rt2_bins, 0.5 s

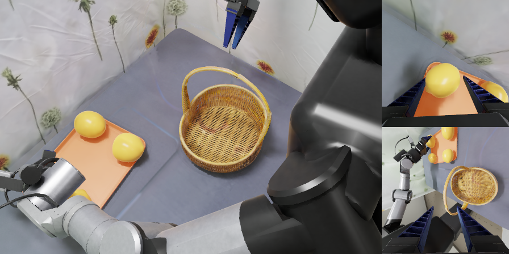R 316 -133 319, -6 70 -72, 0 -72 -70, 60. L 599 304 42, 64 -12 -76, 34 -84 41, 95. Camera 42 450 968, 29 -45 -84, -84 -55 0

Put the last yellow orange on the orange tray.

0 128 128 128 128 128 128 108 120 135 148 129 128 128 19
